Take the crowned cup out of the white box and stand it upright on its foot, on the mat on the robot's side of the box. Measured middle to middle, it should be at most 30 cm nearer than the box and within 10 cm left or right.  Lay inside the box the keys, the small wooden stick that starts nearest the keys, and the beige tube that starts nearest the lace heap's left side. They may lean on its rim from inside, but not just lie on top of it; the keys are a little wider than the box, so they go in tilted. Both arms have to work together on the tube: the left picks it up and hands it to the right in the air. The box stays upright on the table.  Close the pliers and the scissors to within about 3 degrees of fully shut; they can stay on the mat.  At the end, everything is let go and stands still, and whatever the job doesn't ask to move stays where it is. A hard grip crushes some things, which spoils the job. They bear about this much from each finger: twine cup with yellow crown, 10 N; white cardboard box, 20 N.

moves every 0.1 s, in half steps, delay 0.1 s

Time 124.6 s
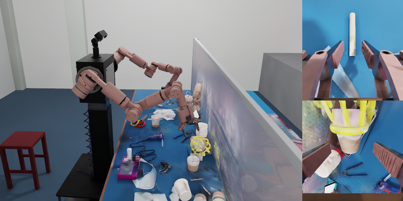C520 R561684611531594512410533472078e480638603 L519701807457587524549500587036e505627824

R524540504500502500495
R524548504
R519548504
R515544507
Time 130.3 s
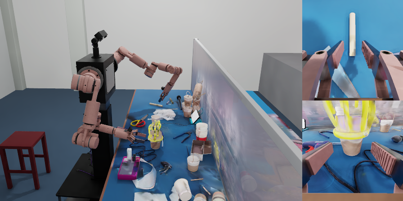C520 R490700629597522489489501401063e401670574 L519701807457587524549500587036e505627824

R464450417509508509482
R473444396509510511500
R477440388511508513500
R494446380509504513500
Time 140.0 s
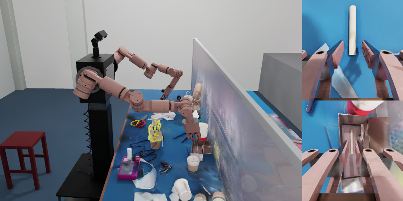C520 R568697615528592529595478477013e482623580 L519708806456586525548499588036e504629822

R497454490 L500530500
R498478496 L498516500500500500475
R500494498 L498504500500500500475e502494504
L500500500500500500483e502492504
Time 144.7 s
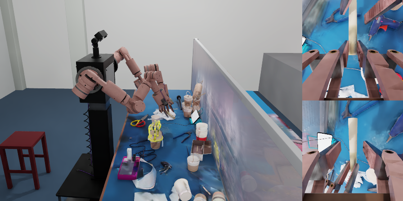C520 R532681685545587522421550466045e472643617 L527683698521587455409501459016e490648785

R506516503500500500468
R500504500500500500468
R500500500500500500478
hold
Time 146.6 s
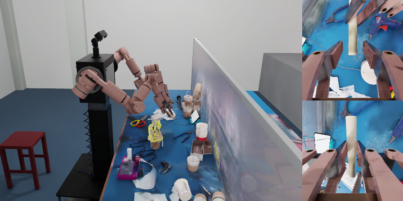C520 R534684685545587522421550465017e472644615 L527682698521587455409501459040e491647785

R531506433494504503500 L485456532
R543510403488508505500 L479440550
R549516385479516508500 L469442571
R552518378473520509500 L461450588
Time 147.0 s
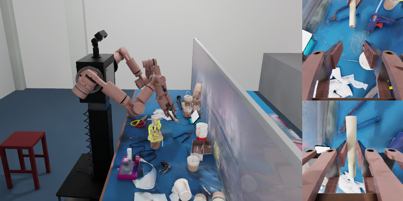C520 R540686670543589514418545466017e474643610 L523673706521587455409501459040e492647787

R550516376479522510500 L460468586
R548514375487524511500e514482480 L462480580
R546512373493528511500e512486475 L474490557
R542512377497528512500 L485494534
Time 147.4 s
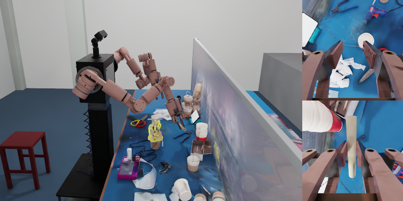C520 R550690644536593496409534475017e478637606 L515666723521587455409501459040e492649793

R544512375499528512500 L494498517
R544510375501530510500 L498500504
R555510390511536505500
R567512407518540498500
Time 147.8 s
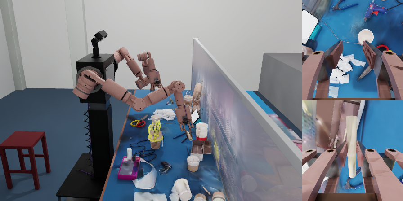C520 R562693615527596490404527500017e482630599 L513665727521587455409501459040e492649795

R552510440516530496500
R537506470514522497500
R519502488508512497500
R504500498
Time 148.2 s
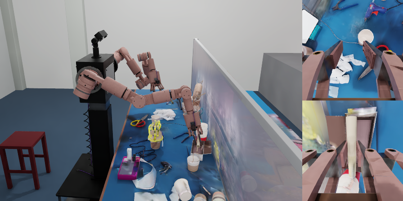C520 R570694607528596494406528518017e485624597 L513665727521587455409501459040e492649795

hold
hold
hold
R500514498
R500530496500498500500
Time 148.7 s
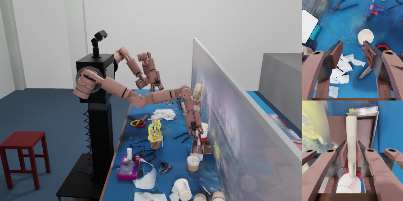C520 R571694606528596494406529519017e485624597 L513665727521587455409501459040e492649795

R497540494
R497542494
R498540498
R498538500
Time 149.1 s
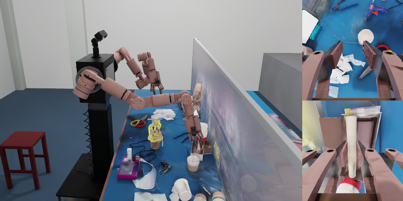C520 R571702605528596494406529519017e484627597 L513665727521587455409501459040e492649795

R498534500
R498530500
R500516500500498500514
R500504500500498500508
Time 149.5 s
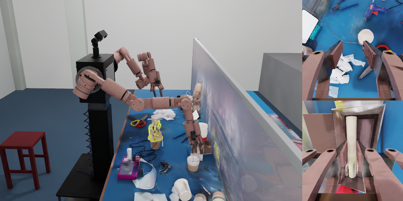C520 R570709605528596494406529518018e483629597 L513665727521587455409501459040e492649795

R500500500500500500505
hold
hold
hold
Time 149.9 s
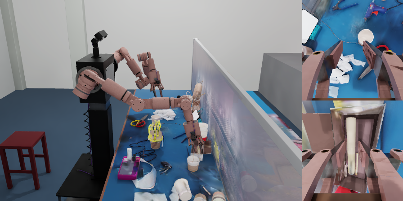C520 R570709605528596494406529518026e483629597 L513665727521587455409501459040e492649795

hold
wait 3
R498484502
R494470503
R492442501
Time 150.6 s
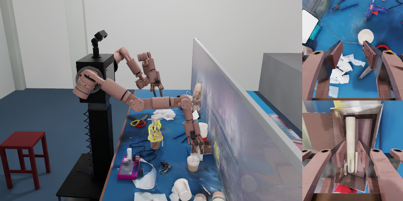C520 R570707606528596495406528517026e483629597 L513665727521587455409501459040e492649795

R488420501
R477432492496494500523
R466454483492488503523
R442486464487480507516
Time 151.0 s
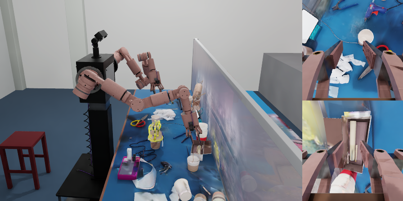C520 R565693605527596494405528514039e482630592 L513666727521587455409501459040e492649795

R423508449483472510500
R405522439481466512500
R399526434479462514500
R396526430480460516500
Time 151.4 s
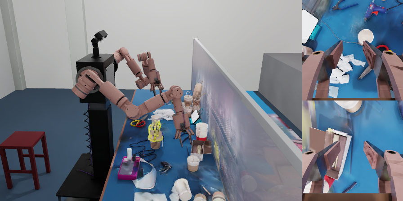C520 R548695595522597488403521489048e476637580 L513666727521587455409501459040e492649795

R396524430480460516500
R403524435481464516500e449526437
R410522441483468516500e452522446
R438514460489478511500
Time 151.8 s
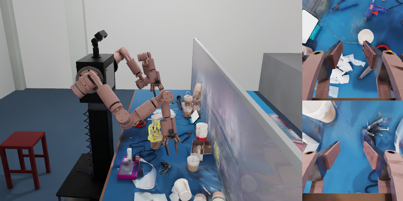C520 R527699582515597479409505460048e466642565 L513666727521587455409501459040e492649795

R461510472495486507500
R483504488498494502500
R495502494
hold
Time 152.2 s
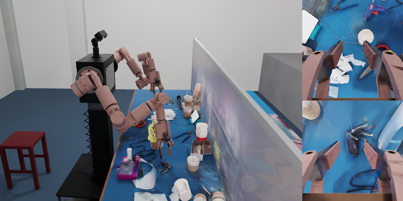C520 R520701576513596477412500452048e461643560 L513666727521587455409501459040e492649795

hold
R498518502
R498538502
R496544502
R496544500
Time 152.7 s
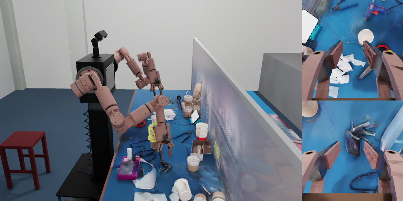C520 R520706577513596477413500452048e460645560 L513666727521587455409501459040e492649795

R498540500
R498534500
R498518500500500502481
R498506500500500502481
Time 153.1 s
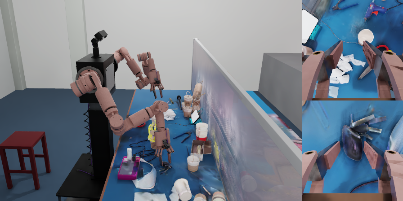C520 R519713577512596477412500452043e458648561 L513666727521587455409501459040e492649795

R500500500500500500487
R500500500500500500491
R500496500500500500491
R500498500500500500491
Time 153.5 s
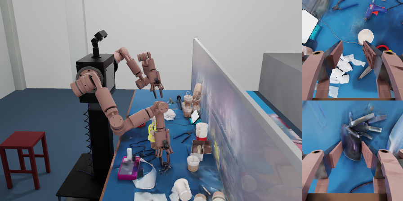C520 R519713577512596477412499452038e458648561 L513666727521587455409501459040e492649795

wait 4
R500482500
R500462500
R505442512500482502490
R506430523499464506490
R510446541499440512490
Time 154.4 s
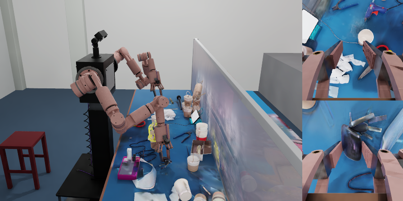C520 R519704579512597478417498444038e461644561 L513666727521587455409501459040e492649795

R514464555500418516490
R526472560499408514490
R538476562497404512490
R560480560494404505490e533474533
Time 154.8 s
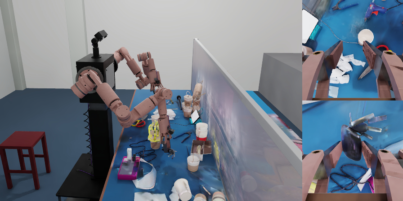C520 R523696590513598485467490406038e468636562 L513666727521587455409501459040e492649795

R578482560496404498490
R583486550494404497490
R587486542489404493490
R577488526481406490490
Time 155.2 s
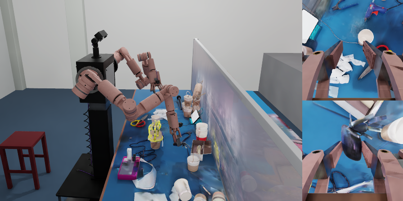C520 R540693601522597492540484410038e474630568 L513666727521587455409501459040e492649795

R568490515477408488490
R561492506473408489490
R556492500471410487490
R556492496470412485490e497498492
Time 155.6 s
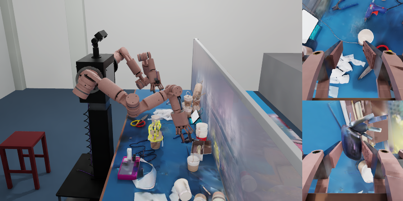C520 R555691605534594495587466464038e477626569 L513666727521587455409501459040e492649795

R556492496468410485490e495500490
R552494499471414487490
R550494497473418489490
R536496496481444492490
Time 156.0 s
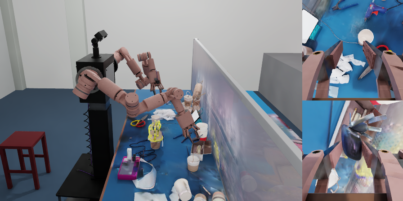C520 R567690605545589502583457534038e476625567 L513666727521587455409501459040e492649795

R522496496489466493490
R512498499494482497490
hold
hold
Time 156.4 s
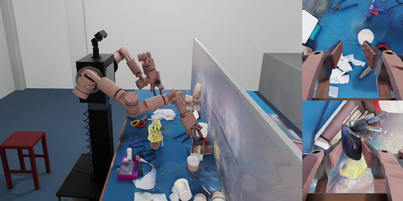C520 R571689604548588506571457556038e476624566 L513666727521587455409501459040e492649795

hold
hold
R498514502502502502490
R498530504504502504490
R498540504504502504490
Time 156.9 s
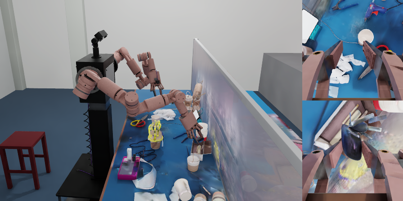C520 R571690604547588506572457555038e476624567 L513666727521587455409501459040e492649795

R498544504504502504490
R498542502
R500538502
R500532502
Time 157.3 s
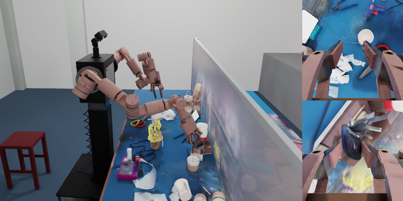C520 R571699605546588508573457553038e475628568 L513666727521587455409501459040e492649795

R498528500
R498516500500500500514
R498506500500500500509
R500502500500500500506
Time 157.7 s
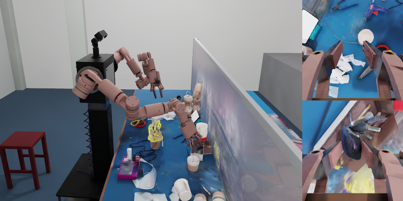C520 R571704605546589508573457553043e475630569 L513666727521587455409501459040e492649795

hold
hold
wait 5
R496482498
R492464497
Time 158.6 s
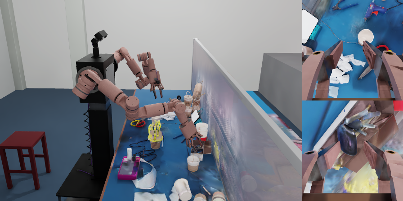C520 R571703605546589508573458553047e475629569 L513666727521587455409501459040e492649795

R481424496
R473392495
R473380493
R471380491
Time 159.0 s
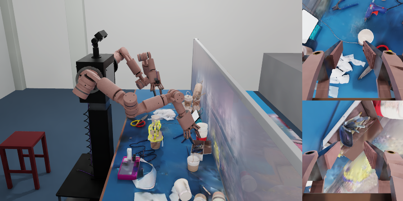C520 R566687605545589508573458553047e475623564 L513666727521587455409501459040e492649795

R481412492
R489444495
R494474499
R500492500e502506504
